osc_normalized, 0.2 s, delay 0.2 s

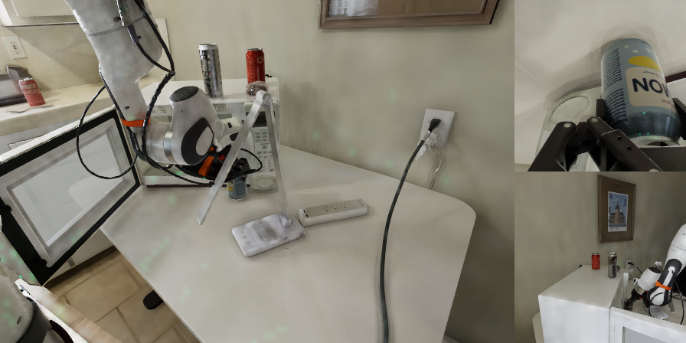R 613 25 82, 46 -1 -89, 1 100 -1, 66. Camera 12 -407 519, 75 43 -50, 47 -88 -5

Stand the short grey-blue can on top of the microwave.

[0.002, 0.001, 0.001, 0.000, 0.000, 0.000, -0.48]
